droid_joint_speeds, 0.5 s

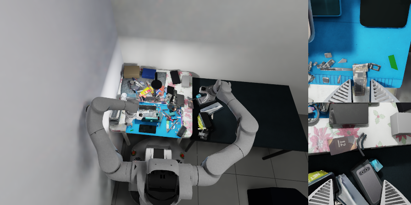R joints 19 -58 -101 -80 15 -28 56, 662 -357 157, 30 6 -95, 94 -17 29, 80. L joints -33 34 139 -104 -48 53 -32, 448 273 22, -1 22 -98, -100 0 1, 29. Camera -100 38 1399, 48 2 -87, 5 -100 1

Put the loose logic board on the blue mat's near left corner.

[0.00, 0.00, 0.00, 0.00, 0.00, 0.00, 0.00, 0.32, 0.03, 0.00, -0.01, 0.02, 0.00, 0.00, 0.01, 0.75]
